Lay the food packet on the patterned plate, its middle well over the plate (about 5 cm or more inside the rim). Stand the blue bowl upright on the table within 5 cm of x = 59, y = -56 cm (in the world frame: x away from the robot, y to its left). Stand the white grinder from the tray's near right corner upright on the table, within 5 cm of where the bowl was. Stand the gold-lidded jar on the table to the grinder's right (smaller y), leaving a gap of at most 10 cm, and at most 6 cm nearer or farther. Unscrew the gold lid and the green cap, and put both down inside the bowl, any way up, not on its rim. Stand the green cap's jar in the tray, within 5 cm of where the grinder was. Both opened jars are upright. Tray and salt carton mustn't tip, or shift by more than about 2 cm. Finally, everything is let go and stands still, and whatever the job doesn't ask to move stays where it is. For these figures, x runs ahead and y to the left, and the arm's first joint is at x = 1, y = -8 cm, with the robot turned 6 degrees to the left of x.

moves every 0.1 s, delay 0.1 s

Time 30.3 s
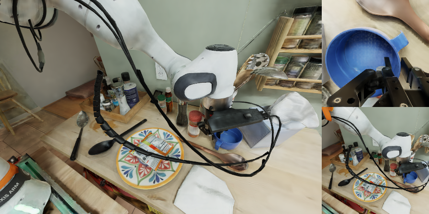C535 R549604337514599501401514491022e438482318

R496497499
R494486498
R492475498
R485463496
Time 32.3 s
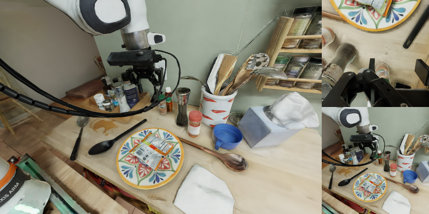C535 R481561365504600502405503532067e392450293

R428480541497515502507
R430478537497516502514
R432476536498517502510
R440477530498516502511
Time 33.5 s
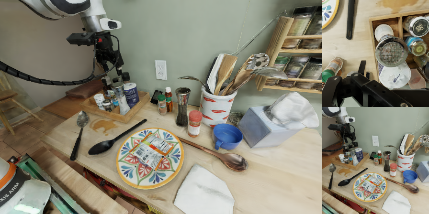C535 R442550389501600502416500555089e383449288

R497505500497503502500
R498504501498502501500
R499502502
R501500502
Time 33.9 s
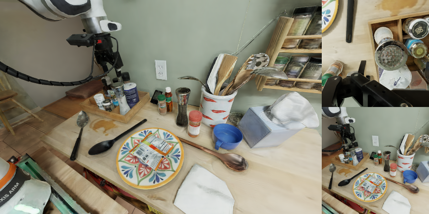C535 R441551388500600500418500557089e383449289

R502498502
R503497501
R502498501
hold
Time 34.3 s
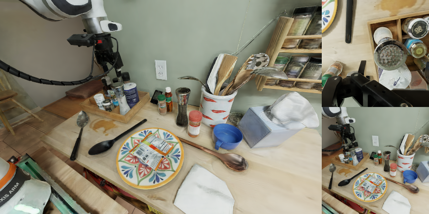C535 R441551389500600500418500557089e384449289

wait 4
R501512500
R502523500
R502536501
R503545502
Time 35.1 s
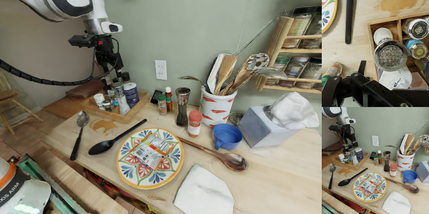C535 R441553389499600499418500557089e384449291

R503545502
R502540502
R501526501
R501514501503500499500
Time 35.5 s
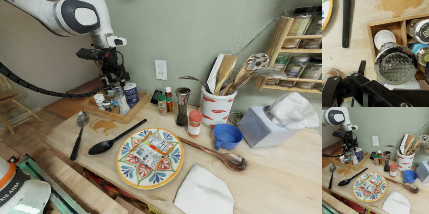C535 R442565389499600497418501557089e387450296

R501505501503500499500
R500502500503500498500
R500501500503500498500
R499501499503500498500
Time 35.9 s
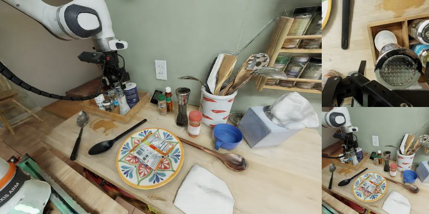C535 R442567390499600497418501557089e388450298

R498501498503500499460
R498501496502500499460
R498500496502500499460
R498499497502500499460
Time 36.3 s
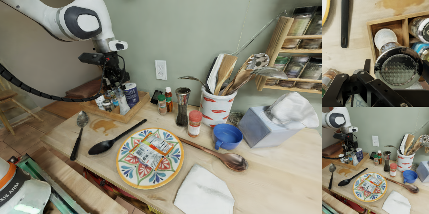C535 R442568390500600498418501557072e388450298

R498498497502500500460
R498498496501500500460
R498498496501500500460
R498498497501500500460
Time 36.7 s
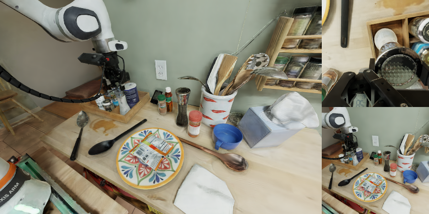C535 R442568390500600499418500557064e387450297

R498498498
R499499498
hold
hold
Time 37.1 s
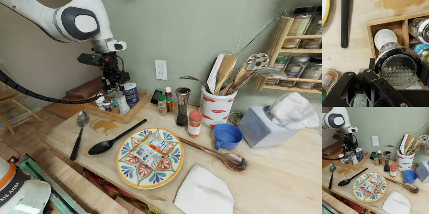C535 R442568389500600500418500557064e387450296

R500489500
R500480500
R499467499
R499455498
R499452498
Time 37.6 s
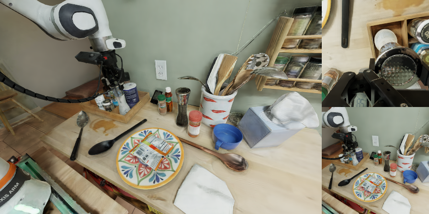C535 R441565388500600500418500557064e386450294

R500454499
R501467500
R502479502
R503488503
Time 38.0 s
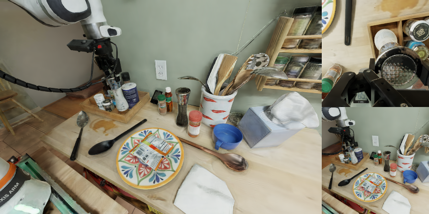C535 R440554387500600501418499557064e383449288

R504492504
R504493504
R504493504
R504494504
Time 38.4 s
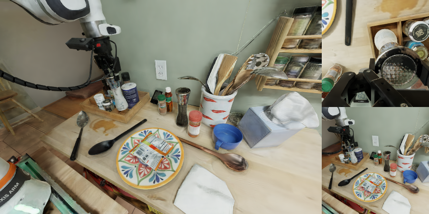C535 R440553387500600501418499557064e383449287

R504496505
R504499504
R503502503
R502503501
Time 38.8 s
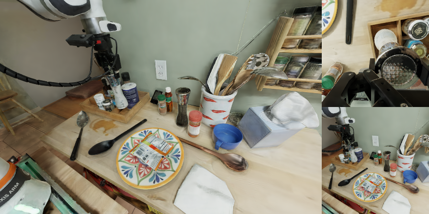C535 R441551388500600500418500557064e383449288

R501502500
hold
hold
R500498498
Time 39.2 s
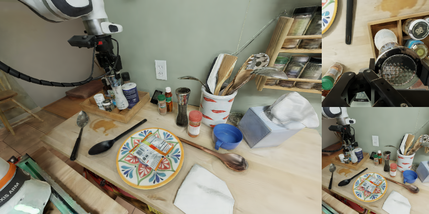C535 R441552388499600500418500558064e384449289

R500499498
R500499498
R500499498
R500499498
R499499498
R499499499
R499499499
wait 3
R500501498
R500501498
R499501498
R490501490
R480501483
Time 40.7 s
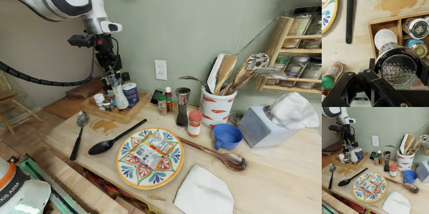C535 R441552388500600500418500558064e383449288

R464499471500502500490
R452498462500504499490
R442497456501505499490
R437498454501506499490
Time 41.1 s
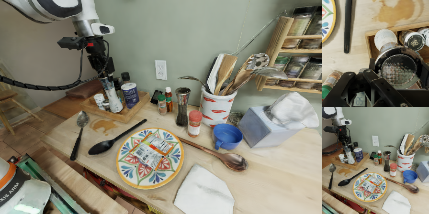C535 R433553382499600498418500557064e379450281

R433503460502506499490
R429509468503507500490
R433516478503507501490
R439522486503506502490
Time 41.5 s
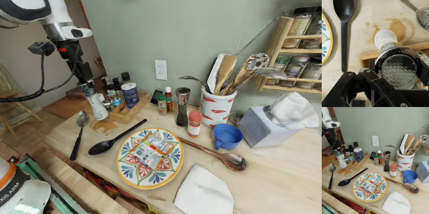C535 R415554370502600497420503560064e370453266

R457529493503505502490
R472534500504504502490
R484533505504504502490
R490530508504503503490
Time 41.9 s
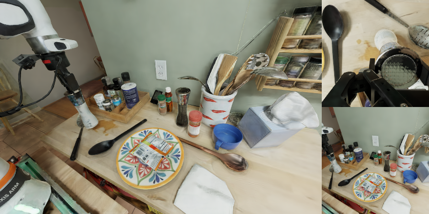C535 R404562364503600496422504562064e366455259

R491525510504503503490
R492523513504503503490
R492516513503503503490
R491511513503502503490
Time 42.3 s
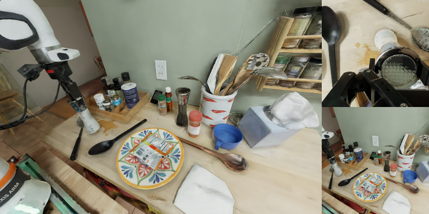C535 R404569363503600497422504562064e367455261

R491506513503503503490
R491503513503503503490
R491503513503503503490
R491503513503502503490
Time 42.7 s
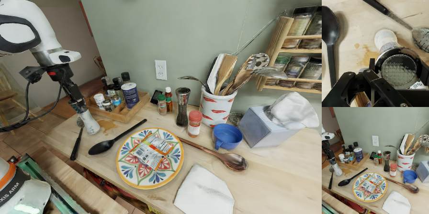C535 R404570364503600498422503563064e367454262

R493503511502502503490
R495502507
R496502505
R496502505
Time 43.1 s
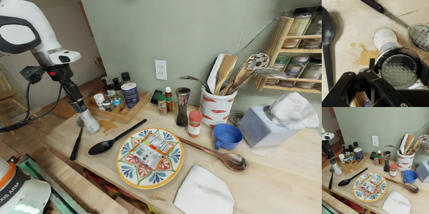C535 R403570366502600499423502564064e368454262

R496502505
R497502503
R498502502
R498501500
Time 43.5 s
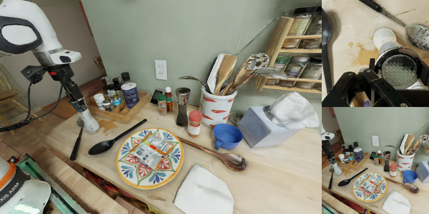C535 R402570367501600500423500564064e369453263

R498501500
R497501499
R498501499
R498501499
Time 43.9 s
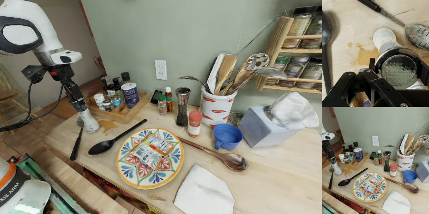C535 R402570367500600500424500565064e369453264

hold
hold
R500501498500499500524
R500501498500500500524
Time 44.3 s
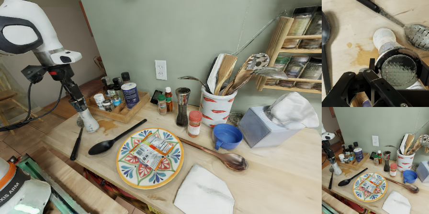C535 R402570367500600500424500565064e369453264

R500501498500500500524
R502501498499499499517
R504500497500500498509
R505499497
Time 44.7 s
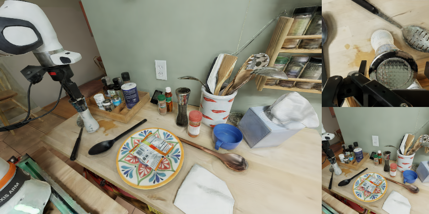C535 R400571367499600500424499564088e370453264

R505499498
R505499497
R505499497
R505499497
R505499497
R504499497
R503488497
R502478498
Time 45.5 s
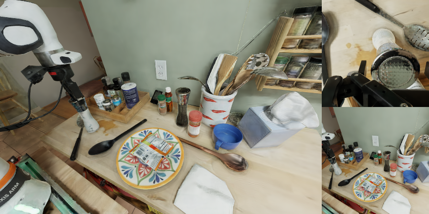C535 R401571367500600500424500565088e369453263

R503466500
R505456502
R515460517498505501493
R524468531497509502493
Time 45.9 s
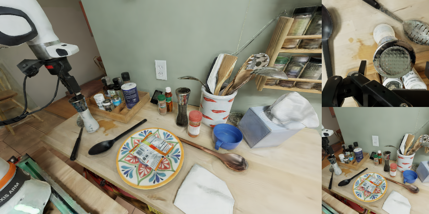C535 R403563368502600503424500565088e368454261

R531490549496510502491
R534511562495510503500
R534528573494509504493
R534538581495509504495
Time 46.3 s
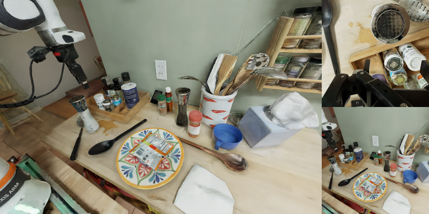C535 R411557379503600504431499572077e370452270

R532539580495510504491
R530536577496511503495
R524535565496509503494
R519534553497507502500
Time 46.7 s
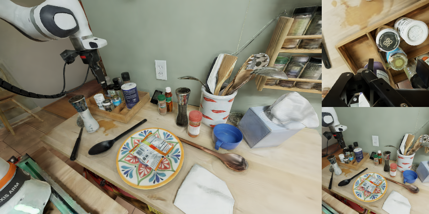C535 R421566398502600502439499579068e381450294

R511533537498504502500
R506532525
R501523516
R499514511
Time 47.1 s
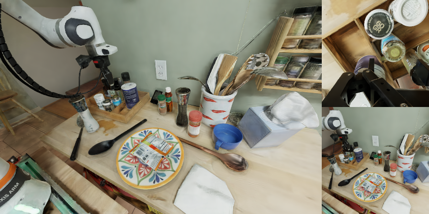C535 R425574407501600501443500582066e388452307

R499506509
R498503509
R498502508
R498504506
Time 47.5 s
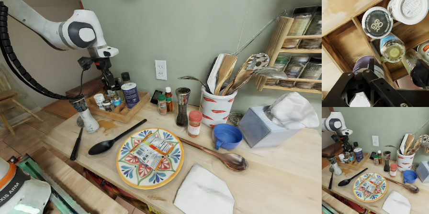C535 R425576408500600501443500582066e389453309

R499504504
R500503501
hold
hold
